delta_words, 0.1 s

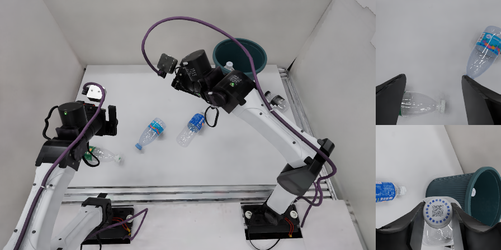R 22 502 480, -35 52 78, 41 -66 63, 28. L -281 609 390, 7 51 86, 99 6 -12, 67. Camera 854, 0 86 52, 100 -1 0

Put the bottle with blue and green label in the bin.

R right 19 up 79 away 24 tipaway 10 cw 5 tipleft 12 close 28 L right 0 close 1
